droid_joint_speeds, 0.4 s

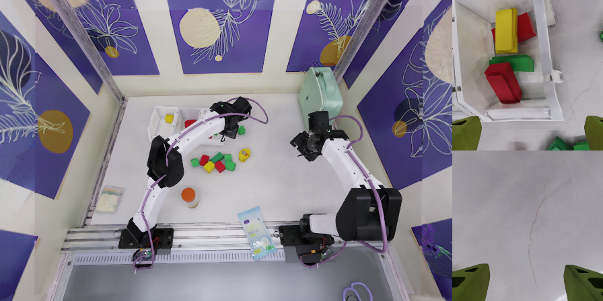R joints -1 78 57 -45 0 45, 317 -314 124, 41 -1 -91, -66 -69 -29, 50. L joints -43 131 124 -66 -28 -22, 427 13 128, 50 18 -85, -20 -93 -31, 71. Camera -112 -8 853, 51 0 -86, -2 -100 -1

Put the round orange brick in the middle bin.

[0.00, 0.00, 0.00, 0.00, 0.00, 0.00, 0.46, -0.09, 0.09, 0.07, -0.02, 0.46, 0.36, 0.23]
